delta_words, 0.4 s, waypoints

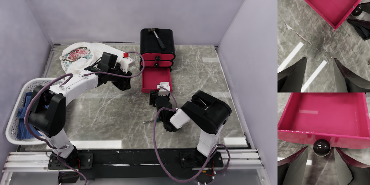R 119 823 469, -9 26 96, 100 -1 9, 53. L -50 745 488, 62 69 38, 65 -17 -74, 53. Camera 860, 2 86 50, 100 -2 0

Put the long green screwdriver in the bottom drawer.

R right 3 up 4 near 3 tipaway 1 cw 1 tipleft 1 open 3 L right 0 tipaway 0 open 1
